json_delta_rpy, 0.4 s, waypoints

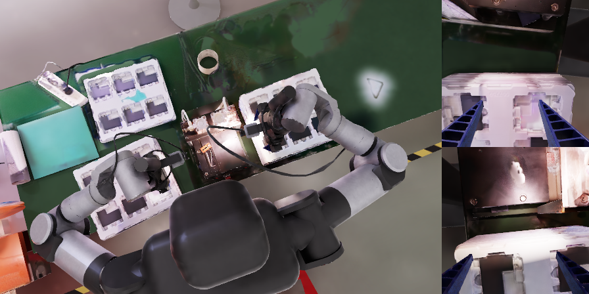R 277 -254 169, 2 33 -94, 100 -6 0, 103. L 263 109 166, 4 -20 -98, -99 -10 -2, 72. Camera 132 -55 1176, 14 -5 -99, -34 -94 0

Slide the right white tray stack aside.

{"right": {"position": {"x": -4.5, "y": 9.5, "z": -4.1}, "rotation": {"roll": -1.4, "pitch": 0.4, "yaw": 3.4}}, "left": {"position": {"x": -7.7, "y": -4.3, "z": -2.0}, "rotation": {"roll": 1.5, "pitch": 1.2, "yaw": -2.8}, "grip": 0.69}}
